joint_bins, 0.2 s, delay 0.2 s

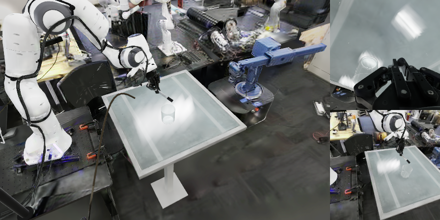R joints 17 21 -9 -125 -27 154 81, 599 65 121, 22 -21 -95, 75 66 3, 15. Camera 217 -835 911, 31 65 -70, 90 -45 -2

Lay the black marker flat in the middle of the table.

165 152 98 135 87 131 184 1
